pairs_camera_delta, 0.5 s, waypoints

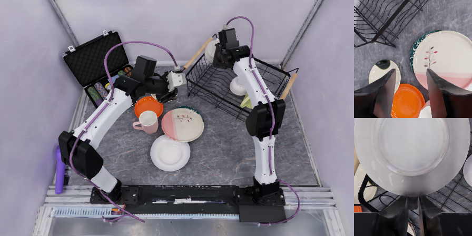R 180 -250 991, -8 -26 96, 98 16 12, 13. L -9 -104 861, 77 0 64, 17 96 -21, 40. Camera 969, -3 -49 -87

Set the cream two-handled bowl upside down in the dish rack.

R: position x=+37 y=+52 z=+99 rotation rx=-9.1 ry=+8.5 rz=-10.3 grip=-13 | L: position x=-47 y=+61 z=+54 rotation rx=-28.9 ry=-27.4 rz=-12.8 grip=-1
